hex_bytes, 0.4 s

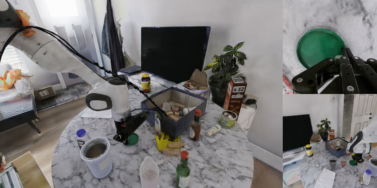R -127 554 509, -3 100 -1, -56 -2 -83, 4. Camera 572, -4 48 88, 100 8 0

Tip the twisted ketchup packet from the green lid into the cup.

8017FF8027FC8087F8FEB
